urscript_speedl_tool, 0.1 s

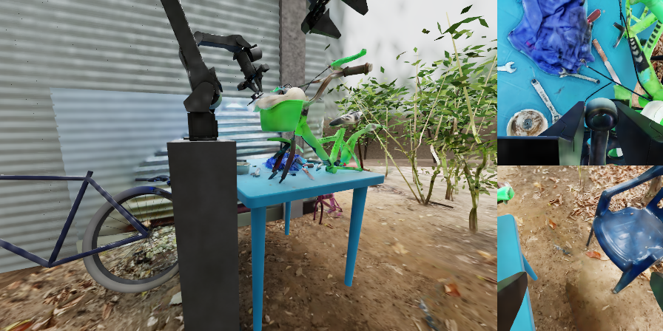R 233 -253 444, 75 65 6, 8 1 -100, 86. L 54 -213 917, 48 88 1, 70 -37 -62, 17. Camera 205, 0 19 98, 100 0 0

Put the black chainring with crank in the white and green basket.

speedl(in_tool([0.000, 0.000, 0.000, 0.00, 0.00, 0.00]), a=5) # right
rq_move(1) # right
speedl(in_tool([-0.017, 0.052, -0.011, -0.08, -0.01, 0.22]), a=5) # left
rq_move(255) # left
